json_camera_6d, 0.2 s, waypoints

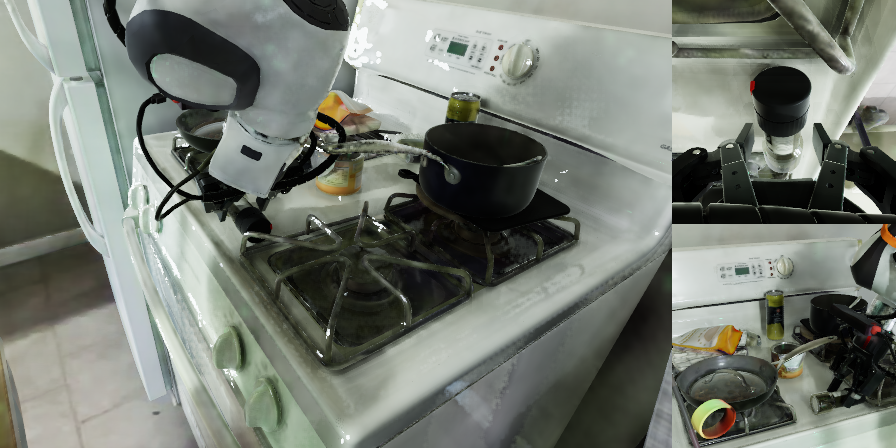R -137 -22 609, -34 47 81, -83 25 -50, 59. Camera 342, 5 -84 -53
{"arm": {"position": [-0.137, -0.022, 0.609], "rotation": [0.442, 0.843, -0.306, -0.829, 0.253, -0.500], "gripper": 0.059}}

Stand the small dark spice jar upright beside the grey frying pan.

{"arm": {"position": [-0.138, -0.019, 0.613], "rotation": [0.438, 0.846, -0.304, -0.825, 0.244, -0.510], "gripper": 0.058}}
